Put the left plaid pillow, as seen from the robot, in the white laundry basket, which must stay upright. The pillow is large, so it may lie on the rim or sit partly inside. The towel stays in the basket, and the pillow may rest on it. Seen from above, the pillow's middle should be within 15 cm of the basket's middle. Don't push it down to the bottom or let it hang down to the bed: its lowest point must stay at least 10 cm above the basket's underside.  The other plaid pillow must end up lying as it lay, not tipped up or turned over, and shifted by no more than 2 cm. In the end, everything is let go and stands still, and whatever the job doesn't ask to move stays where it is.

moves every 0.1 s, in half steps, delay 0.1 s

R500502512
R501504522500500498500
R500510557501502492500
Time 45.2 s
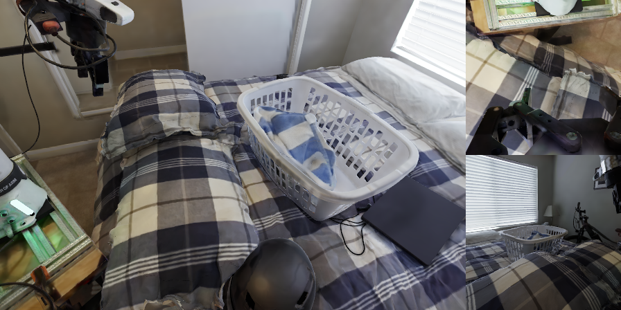C544 R414576387473596493435487575088e331491332

R502516589502504486500
R500524633505510476500
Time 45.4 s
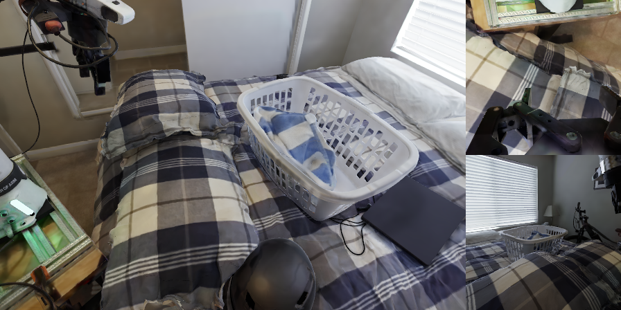C544 R414577390475597493434488574088e332491332

R498530661506512471500
R498536679507514463500
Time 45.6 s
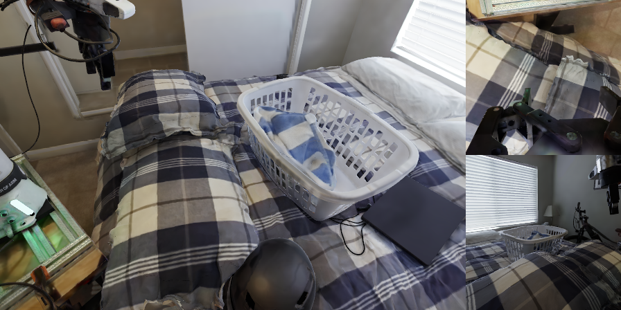C544 R415579400481598495435491575088e333490334

R497538685508516459500
R499540688510518455500
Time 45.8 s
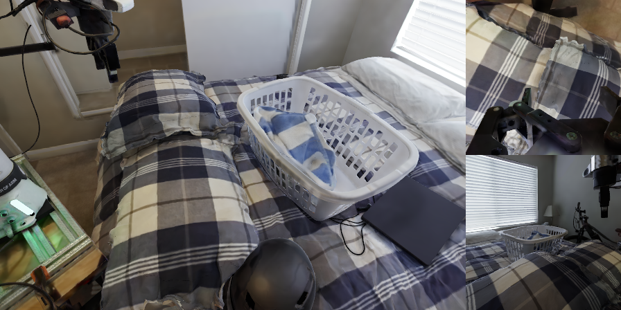C544 R415581413492600497436497577088e334490336

R499540686510520453500
R503544682509520451500
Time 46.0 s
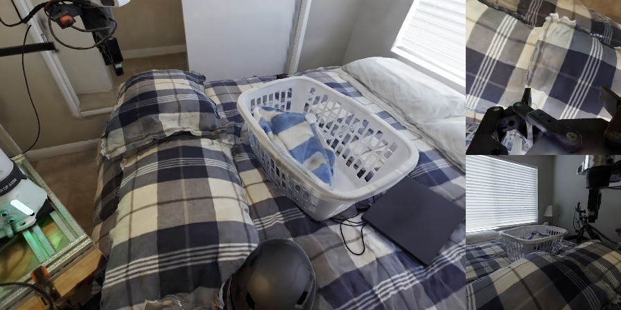C544 R415584428504600500439502579088e335489340

R508546681509520449500
R509548683509520449500
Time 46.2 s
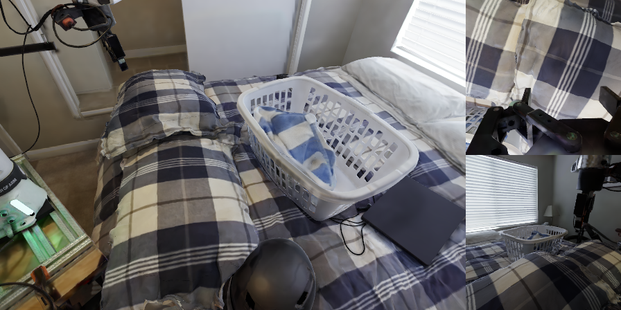C544 R414588444521598502445510583088e338488348

R515548686509518451500
R519552690510518455500
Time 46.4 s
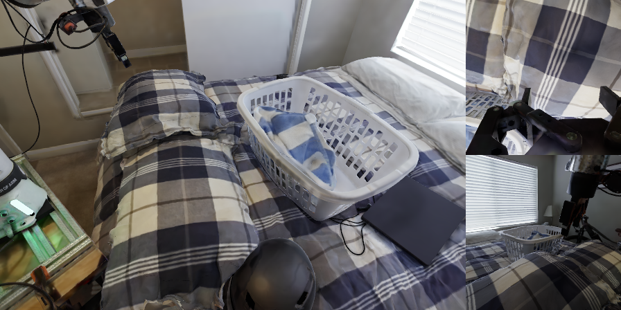C544 R414590453532595503449515585088e340487353

R520556694510518459500
R520564696511516467500
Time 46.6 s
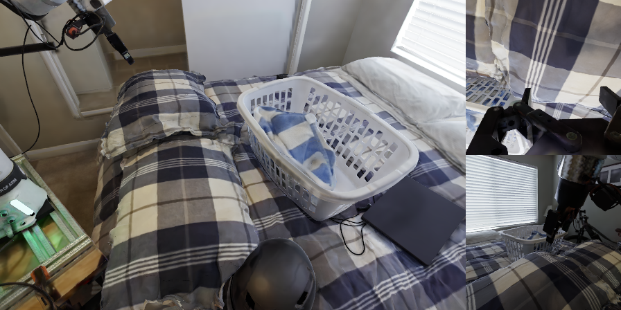C544 R414594469548588503455521587088e348488365

R520570694510514473500
R521570672506512485500
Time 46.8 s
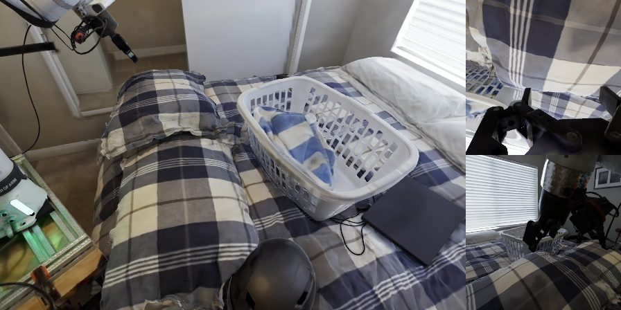C544 R414598479554584504458522588088e355489372

R517566654503510492500
R515550615500508498500
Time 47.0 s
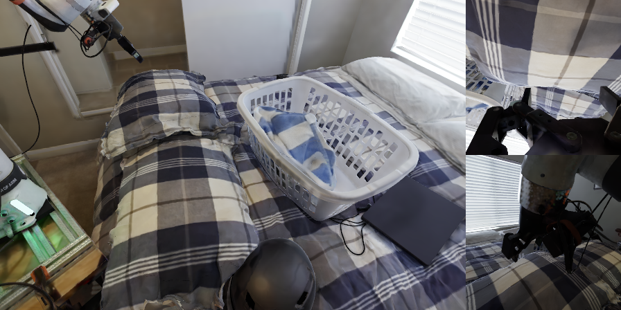C544 R415604493557582505461522589088e365495384

R513534584500506498500
R513516552500506498500
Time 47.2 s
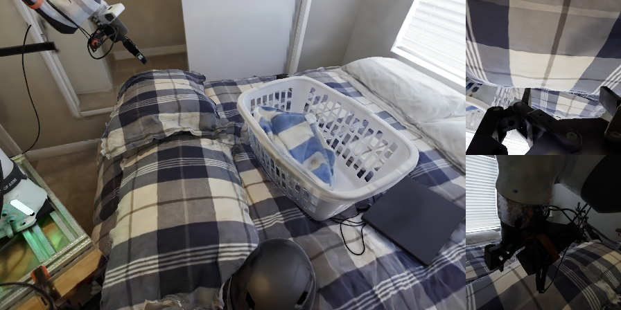C544 R415608498556583504461522590088e369498390

R510502530501504496500
R510494515499504494500
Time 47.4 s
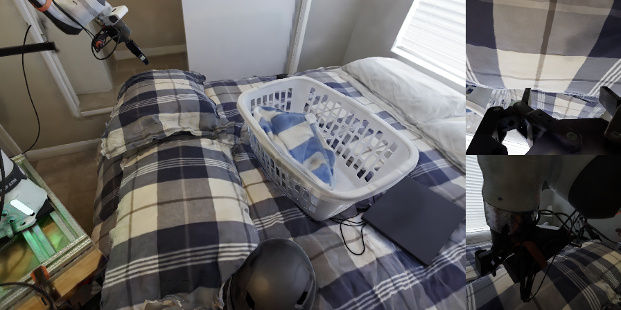C544 R416610502555583504461521590088e372501393

R507490509499504494500
R505490507499504494500
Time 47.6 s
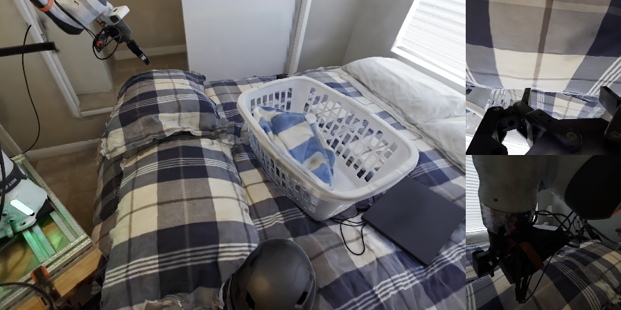C544 R416610503556583504462521590088e372502394

R505492507499502494500
R505496505
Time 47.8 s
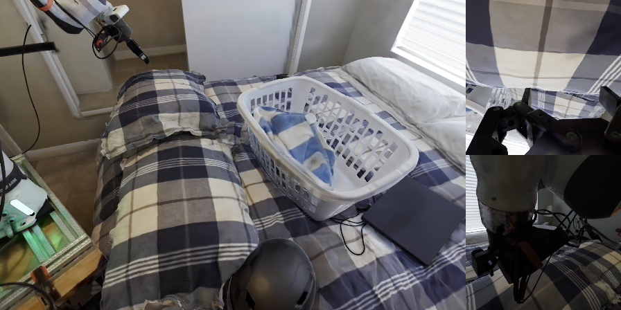C544 R416609503556582504462522590088e372502394

R504498503
hold
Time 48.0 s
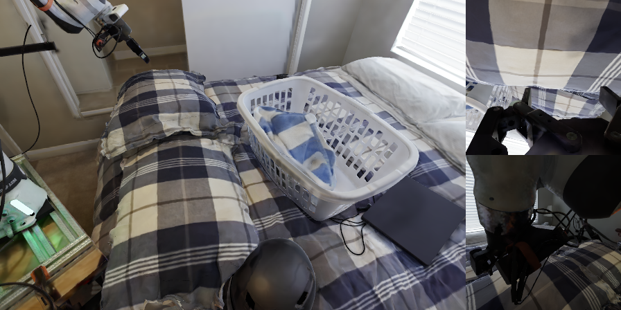C544 R416609503558582503463523590088e372502394

hold
hold
